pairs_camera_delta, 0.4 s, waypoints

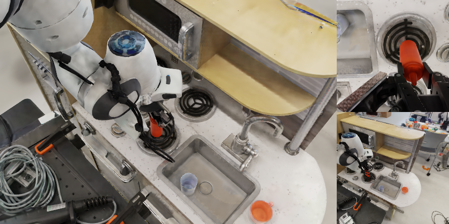R -32 20 931, 11 44 89, -70 -60 39, 32. Camera 898, 0 -56 -83

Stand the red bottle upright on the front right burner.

position x=+1 y=+0 z=+15 rotation rx=-0.1 ry=+1.3 rz=+0.4 grip=-32
